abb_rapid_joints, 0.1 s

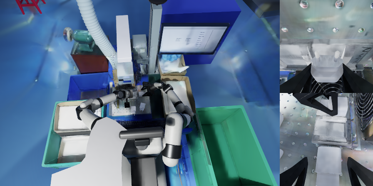R joints -23 28 -26 -80 0 -1 -74, 501 -52 42, -6 79 -61, 100 8 1, 59. L joints -54 35 -77 -90 -75 -16 -46, 503 83 28, 50 -1 -87, 0 100 -1, 41. Camera -178 18 1226, 50 -3 -87, -7 -100 0
T_ROB_R: MoveAbsJ [-22.7,27.7,-25.8,-79.9,-0.4,-0.6,-74.4], vmax, fine, tool0;
T_ROB_R: g_MoveTo 58.8;
T_ROB_L: MoveAbsJ [-54.3,35.1,-76.8,-89.8,-75.5,-15.6,-46.3], vmax, fine, tool0;
T_ROB_L: g_MoveTo 40.8;

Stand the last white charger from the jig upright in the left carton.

T_ROB_R: MoveAbsJ [-24.6,33.8,-28.0,-88.5,0.5,3.0,-74.5], vmax, fine, tool0;
T_ROB_R: g_MoveTo 59.8;
T_ROB_L: MoveAbsJ [-54.9,35.7,-76.8,-90.7,-74.8,-15.9,-46.8], vmax, fine, tool0;
T_ROB_L: g_MoveTo 31.0;
